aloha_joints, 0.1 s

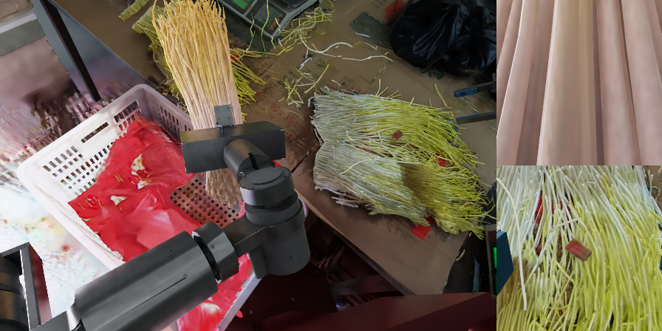R joints 46 44 89 52 12 77 -103, 452 -468 217, 35 57 -74, 89 -46 7, 74. L joints -62 77 20 -100 -107 71 -80, 461 171 278, 67 -3 -74, -3 -100 0, 55. Camera 172 258 760, 38 -23 -89, -26 -96 13
[-1.077, 1.352, 0.351, -1.752, -1.868, 1.233, -1.402, 0.74, 0.800, 0.761, 1.549, 0.909, 0.205, 1.342, -1.801, 1.00]

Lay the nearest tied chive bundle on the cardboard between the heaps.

[-0.975, 1.403, 0.346, -1.648, -1.842, 1.171, -1.298, 0.20, 0.800, 0.761, 1.549, 0.909, 0.205, 1.342, -1.801, 1.00]
